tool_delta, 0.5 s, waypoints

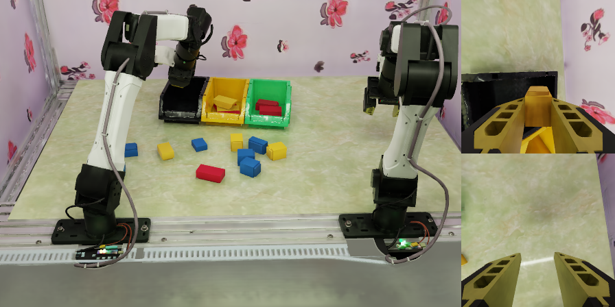R 378 627 1135, 5 93 37, 99 0 -15, 47. L -149 634 1358, -25 78 58, 12 -57 82, 30. Camera 748, 0 55 83, 100 0 0

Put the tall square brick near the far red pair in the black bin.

R500500500500500500501 L506503504496502496490
